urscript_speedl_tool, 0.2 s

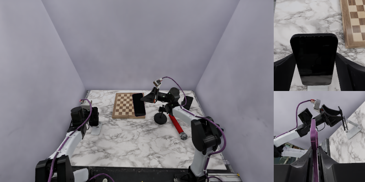R 34 562 481, -98 -14 14, -4 83 56, 11. L -331 715 475, 3 40 92, 100 0 -3, 71. Camera 884, 0 71 70, 100 1 0

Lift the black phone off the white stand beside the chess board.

speedl(in_tool([-0.002, -0.011, -0.003, 0.01, 0.00, -0.01]), a=5) # right
rq_move(255) # right
speedl(in_tool([-0.035, 0.004, 0.022, -0.05, 0.04, 0.04]), a=5) # left
rq_move(93) # left
